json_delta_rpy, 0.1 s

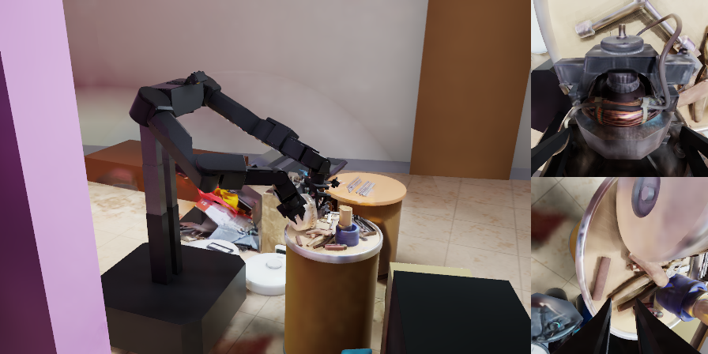R 550 -82 98, 18 45 -88, 67 59 44, 23. L 561 80 107, -14 -12 -98, 70 -71 -1, 99. Camera 1016 -1652 869, -34 88 -34, 93 36 0

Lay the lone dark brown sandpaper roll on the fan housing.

{"right": {"position": {"x": -1.4, "y": -5.1, "z": -1.7}, "rotation": {"roll": -0.8, "pitch": 1.6, "yaw": -1.0}, "grip": 0.27}, "left": {"position": {"x": 1.1, "y": 3.3, "z": 12.7}, "rotation": {"roll": 0.3, "pitch": -0.4, "yaw": -0.4}, "grip": 1.00}}
